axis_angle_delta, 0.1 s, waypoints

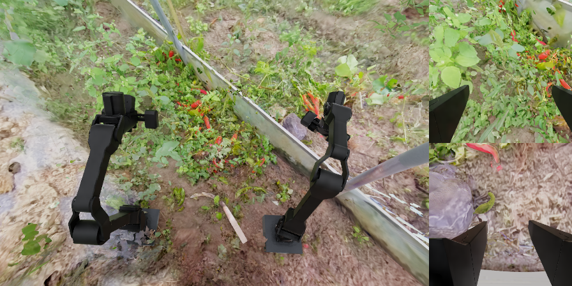R 390 -453 149, 22 -25 -94, -66 -75 5, 42. L 355 285 301, 76 -2 -64, -2 -100 1, 86. Camera -129 -19 996, 47 2 -88, 5 -100 0

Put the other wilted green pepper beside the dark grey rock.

right position: 0.0 0.6 0.5; rotation: -0.42 0.38 -0.82 0.4; gripper: 4.2
left position: 0.0 0.0 0.0; rotation: -0.61 -0.59 0.52 0.1
